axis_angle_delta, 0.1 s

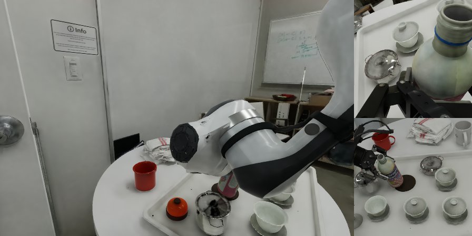R 589 93 134, -2 -85 -52, -94 20 -28, 67. Camera 425 611 435, 61 -75 -26, -77 -64 2

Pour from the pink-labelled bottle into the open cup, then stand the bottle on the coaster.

position: -3.8 1.5 -0.5; rotation: 0.04 -0.77 -0.64 14.9; gripper: 2.7
